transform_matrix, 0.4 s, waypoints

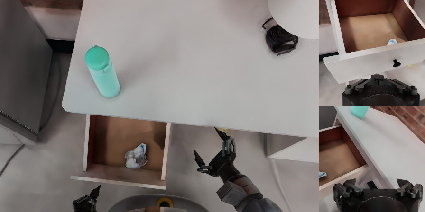R 327 -109 8, 74 41 -54, 67 -55 50, 94. L 175 235 -257, 79 -31 -53, -36 -93 0, 0. Camera 120 10 967, 30 3 -95, 9 -100 0
right matrix: 0.090 0.672 0.735 0.327 0.726 -0.550 0.413 -0.109 0.682 0.497 -0.537 0.008; gripper: 0.094
left matrix: 0.493 -0.362 0.791 0.175 -0.192 -0.932 -0.308 0.235 0.849 0.000 -0.529 -0.257; gripper: 0.000

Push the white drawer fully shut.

right matrix: 0.246 0.480 0.842 0.368 0.602 -0.756 0.256 -0.136 0.760 0.444 -0.475 0.042
left matrix: 0.484 -0.362 0.796 0.212 -0.186 -0.932 -0.311 0.234 0.855 0.003 -0.518 -0.236
